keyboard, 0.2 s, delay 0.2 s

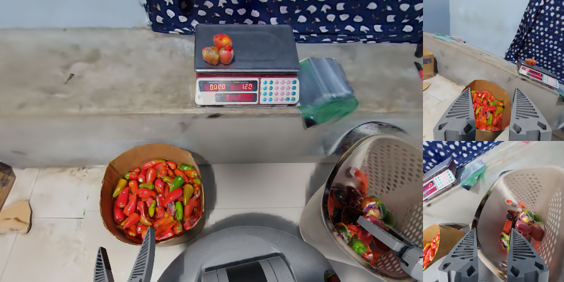R 443 652 76, -11 77 63, 91 33 -25, 93. L -194 574 35, -18 36 91, 90 -31 30, 119. Base. Camera 1117, 0 89 46, 100 0 0

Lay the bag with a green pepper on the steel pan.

R> d8 f13 s6 k6 q1 l1 L> x1
